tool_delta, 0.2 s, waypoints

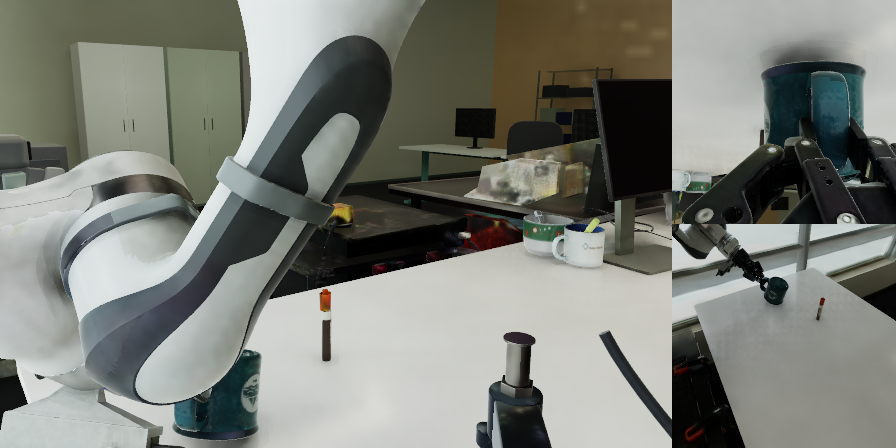R -165 313 569, 21 68 70, -96 3 26, 26. Camera 408, 0 21 98, 100 0 0

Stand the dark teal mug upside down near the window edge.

R523519506497484500474
